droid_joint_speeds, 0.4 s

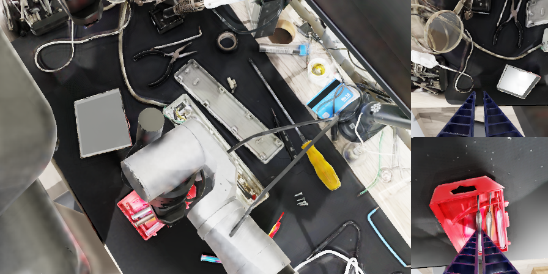R joints -58 -35 80 -114 -62 82 8, 160 -56 18, -14 1 -99, -10 -100 0, 7. L joints -61 91 -66 -135 83 73 27, 237 270 154, 0 0 -100, 1 -100 0, 15. Camera 176 -200 951, 14 21 -97, 82 -57 0

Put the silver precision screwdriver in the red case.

[0.00, 0.00, 0.00, 0.02, -0.02, 0.00, -0.02, 0.79, 0.00, 0.00, 0.00, 0.00, 0.00, 0.00, 0.00, 0.87]
